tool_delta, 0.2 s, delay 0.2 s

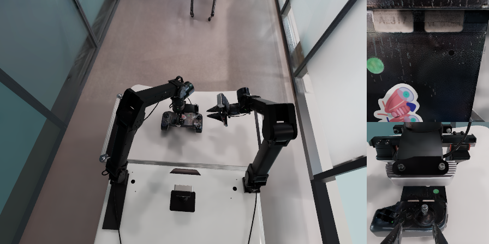R 138 829 486, -94 35 2, 7 12 99, 27. L -13 895 491, 5 99 -10, -7 -10 -99, 79. Camera 920, 1 88 47, 100 -1 0

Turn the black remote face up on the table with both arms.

R487502521500500502499 L493508504496497499509
